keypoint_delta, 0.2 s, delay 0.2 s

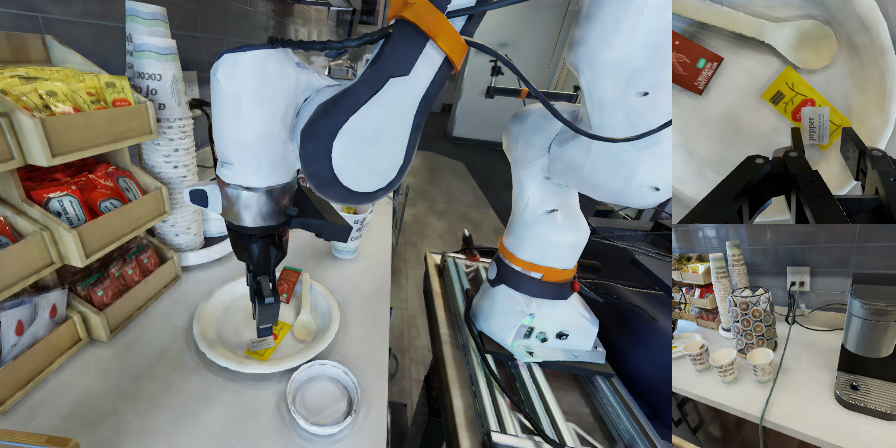R -76 344 348, 2 100 -3, 35 -4 -94, 34. Camera 393, 4 46 89, 100 -9 0

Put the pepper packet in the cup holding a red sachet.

R503533501497500502501500494
